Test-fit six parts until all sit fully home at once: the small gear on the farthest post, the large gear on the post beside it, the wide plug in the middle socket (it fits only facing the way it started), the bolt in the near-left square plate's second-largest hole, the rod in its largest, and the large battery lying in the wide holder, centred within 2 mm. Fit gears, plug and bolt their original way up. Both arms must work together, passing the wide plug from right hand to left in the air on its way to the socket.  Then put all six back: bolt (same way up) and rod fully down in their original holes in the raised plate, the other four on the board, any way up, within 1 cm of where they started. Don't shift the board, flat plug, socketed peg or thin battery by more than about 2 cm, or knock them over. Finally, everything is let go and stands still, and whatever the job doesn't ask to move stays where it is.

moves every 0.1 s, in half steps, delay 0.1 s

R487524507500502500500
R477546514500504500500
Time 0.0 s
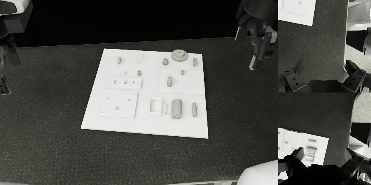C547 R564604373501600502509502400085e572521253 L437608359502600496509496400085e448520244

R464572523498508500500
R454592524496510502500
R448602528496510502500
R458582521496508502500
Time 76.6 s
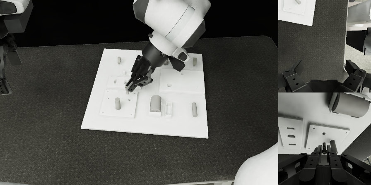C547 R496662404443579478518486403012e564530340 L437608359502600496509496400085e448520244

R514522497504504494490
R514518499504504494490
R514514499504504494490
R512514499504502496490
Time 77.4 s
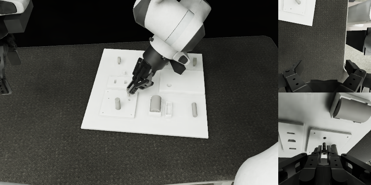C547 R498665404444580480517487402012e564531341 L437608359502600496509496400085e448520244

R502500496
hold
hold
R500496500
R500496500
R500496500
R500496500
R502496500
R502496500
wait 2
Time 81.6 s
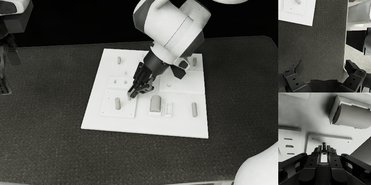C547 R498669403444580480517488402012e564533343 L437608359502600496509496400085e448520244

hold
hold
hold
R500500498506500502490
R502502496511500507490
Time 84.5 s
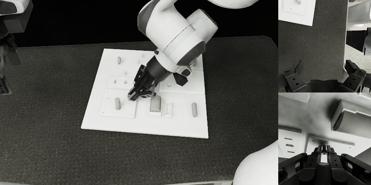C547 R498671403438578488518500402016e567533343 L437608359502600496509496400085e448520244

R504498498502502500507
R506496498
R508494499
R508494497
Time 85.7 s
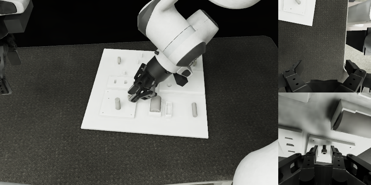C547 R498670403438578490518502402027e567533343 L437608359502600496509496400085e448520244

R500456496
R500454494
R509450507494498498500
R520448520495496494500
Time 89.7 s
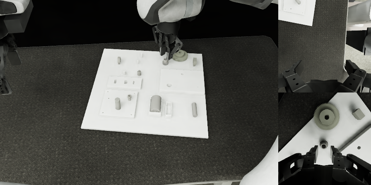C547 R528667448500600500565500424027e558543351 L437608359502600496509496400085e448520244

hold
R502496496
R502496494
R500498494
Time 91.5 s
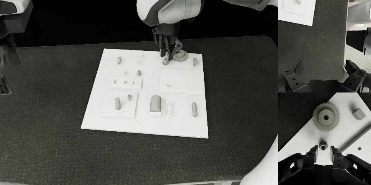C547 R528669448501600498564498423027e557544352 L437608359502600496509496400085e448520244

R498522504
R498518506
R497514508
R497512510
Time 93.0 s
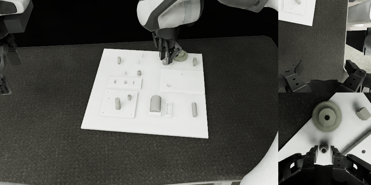C547 R528672448500600499564499423027e557546354 L437608359502600496509496400085e448520244

R500498500500500500473
R500498498500500500476
R500498498500500500485
R500498498500500500486
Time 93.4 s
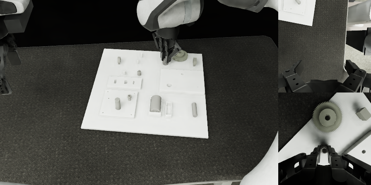C547 R528672449500600499564500423014e557545353 L437608359502600496509496400085e448520244

R500498498500500500486
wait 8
R500488498
R500480498
R500464496
R500454494
R495444494
R486438495
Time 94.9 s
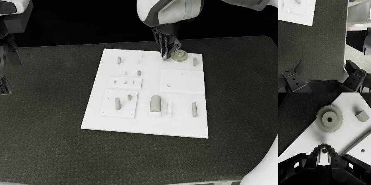C547 R528667450500600501564501424014e557544352 L437608359502600496509496400085e448520244

R459450505
R434464517
R426482522
R424498528494500502490
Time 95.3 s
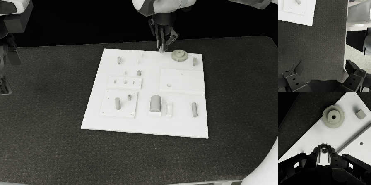C547 R523659451501600502564501424014e556542350 L437608359502600496509496400085e448520244

R429514532494500502490
R439522535494502502490
R449524534494502502490
R457522531494502502490
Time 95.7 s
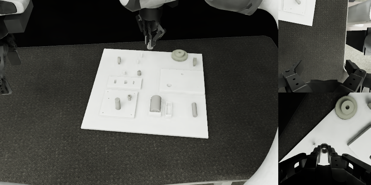C547 R513658454501600502564501424014e552545352 L437608359502600496509496400085e448520244

R470526524
R478528518
R483530515
R485530513
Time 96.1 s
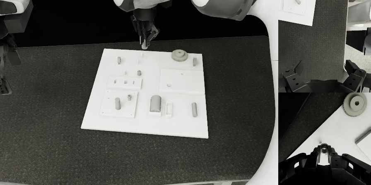C547 R509660457500600501564501423014e550549354 L437608359502600496509496400085e448520244

R485528511
R485528511
R487524509
R489518507
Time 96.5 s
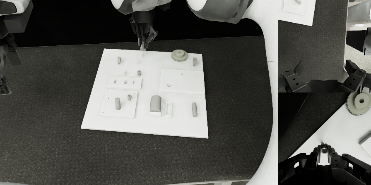C547 R507663458500600501564501423014e549552356 L437608359502600496509496400085e448520244

R493514507
R495510508
R496510506
R496510506
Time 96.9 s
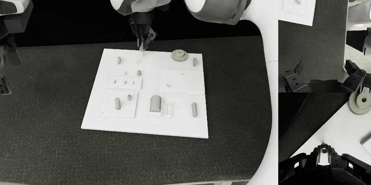C547 R507663458500600501564501423014e548553356 L437608359502600496509496400085e448520244

R496510504
R496508504
R496506502
hold
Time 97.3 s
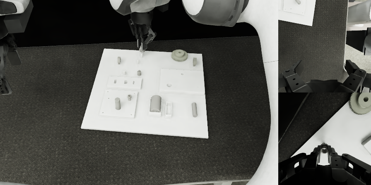C547 R506665458500600499564499423014e548554357 L437608359502600496509496400085e448520244

hold
R502496500
R502496498
R502498498
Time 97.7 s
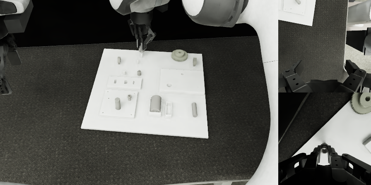C547 R506665459500600499564499423014e548555358 L437608359502600496509496400085e448520244

hold
R500498496
R500498496
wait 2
R502498496
R502502498
R500504498
R500508498
R500512498
R500514498
R500514498
R500516500
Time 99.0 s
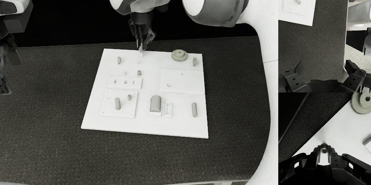C547 R506665459500600499564499423014e548555358 L437608359502600496509496400085e448520244

R500516500
R500516502
R500514502
R500514504
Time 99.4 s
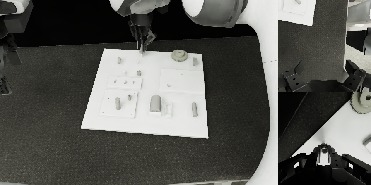C547 R506666458500600498564499423014e548556358 L437608359502600496509496400085e448520244

R498514504
R498514504
R498514506
R498512506
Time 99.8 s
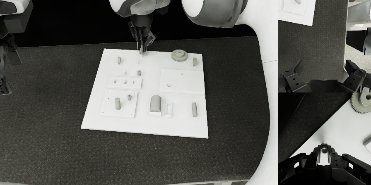C547 R506667458500600498564498423014e548556358 L437608359502600496509496400085e448520244

R498512506
R498510506
R497508508
R497508508
R497508508
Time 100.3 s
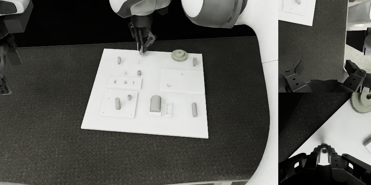C547 R506668458500600498564498423014e548556358 L437608359502600496509496400085e448520244

R498508506
R500504504
hold
R500496502
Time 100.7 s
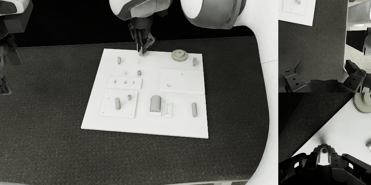C547 R506669458500600499564499423014e548557359 L437608359502600496509496400085e448520244

R502494502
R502494500
R502494500
R502496500
R502496500
R502496500
R500496500
R502502500
R502508500
R502512500
R502516500
R502520500
R502526500
R502524500
R500522500
R500518502
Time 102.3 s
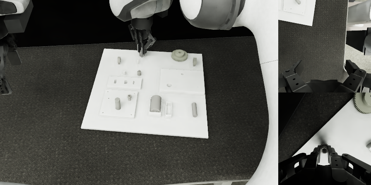C547 R506670459500600499564499423014e548558359 L437608359502600496509496400085e448520244

R500516502
R500516502
R500514502
R500510502
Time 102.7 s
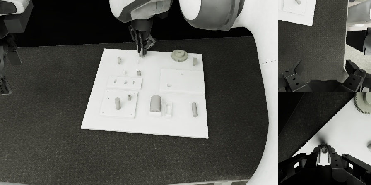C547 R506671459500600499564499423014e548558359 L437608359502600496509496400085e448520244

R500504502
hold
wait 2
R500498502
R500498502500500500516
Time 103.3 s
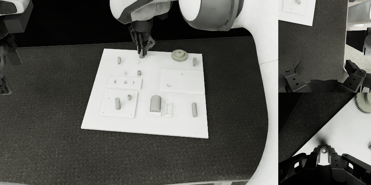C547 R506672459500600499564499423014e548559359 L437608359502600496509496400085e448520244

R500498502500500500516
R500498502500500500516
R498498500500500500507
R498496498
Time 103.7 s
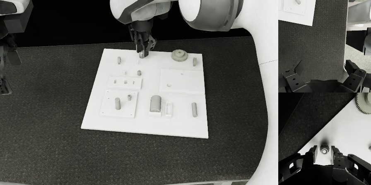C547 R506672459500600499564499423030e548559359 L437608359502600496509496400085e448520244

R498496498
R498496498
R498496496
R498496496
R498496496
R498496496
R500488496
R500480496
R502468496
R502458496
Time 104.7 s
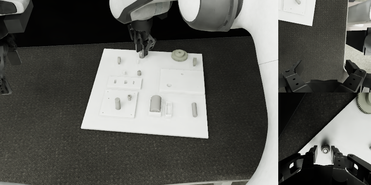C547 R506672459500600500564500423030e548559359 L437608359502600496509496400085e448520244

R517448493498496500500
R533442489496494498500
R563454485496482498507
R590468481494472500507
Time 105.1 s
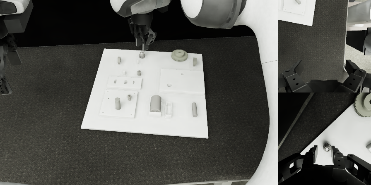C547 R507665461500600502565501424031e549556358 L437608359502600496509496400085e448520244

R596484478494470500505
R601494472494466500505
R597498472494462502505
R583496471496464502500
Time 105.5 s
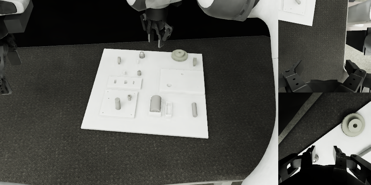C547 R521663462501600500574499433040e554552358 L437608359502600496509496400085e448520244

R576496474498466504505
R568496475500468502505
R560496477500470502500
R550496478500474502500
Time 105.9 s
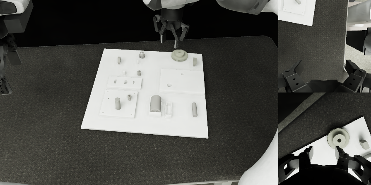C547 R533664461502600499583498445047e560550357 L437608359502600496509496400085e448520244

R538496479500478504500
R528502480500482504500
R520508480500486504500
R514512481500488502500
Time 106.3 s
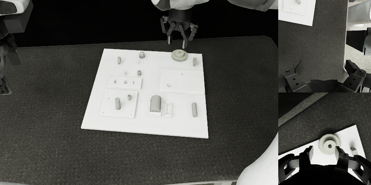C547 R539664461501600499588498452047e563549357 L437608359502600496509496400085e448520244

R511514483500490502500
R511514485500490502500
R511514487500492504500
R511514489500492504500
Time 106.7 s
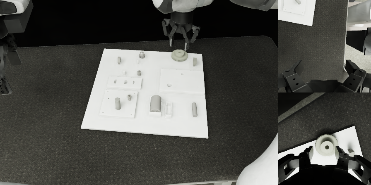C547 R541666460502600499589498455047e564549357 L437608359502600496509496400085e448520244

R509512489500494504500
R505510490500494504500
R501508492500494504500
R499506492500494504500
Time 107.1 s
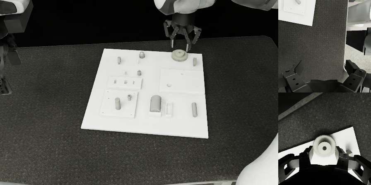C547 R542667459502600499590498456047e564549357 L437608359502600496509496400085e448520244

R499506492
R501506492
R503506492
R502504494
